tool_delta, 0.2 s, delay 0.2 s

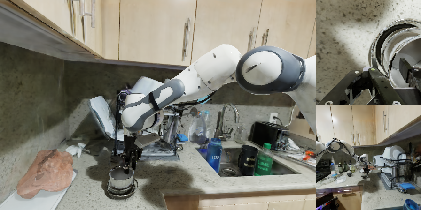R -98 406 652, -2 100 -3, -56 -4 -83, 40. Camera 486, 1 15 99, 100 -7 0

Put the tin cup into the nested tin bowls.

R500503437500500500499
